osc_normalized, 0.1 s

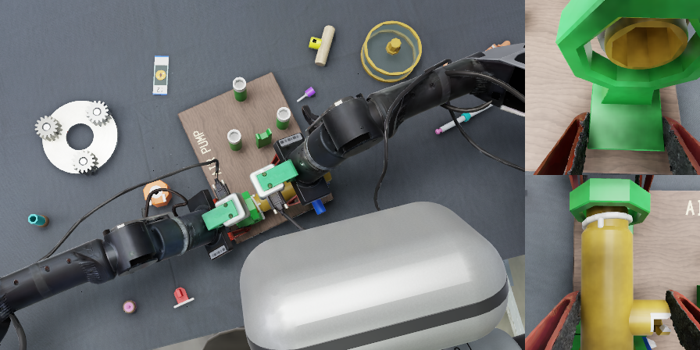R 305 -2 87, -8 41 -91, 98 18 0, 55. L 280 88 26, 11 -70 -71, -99 -16 1, 46. Camera 166 75 1037, 17 -5 -98, -26 -96 0

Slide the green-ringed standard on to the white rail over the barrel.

[0.000, 0.000, 0.000, 0.000, 0.000, 0.000, 0.70, 0.002, -0.007, 0.001, 0.000, 0.000, 0.000, 1.00]
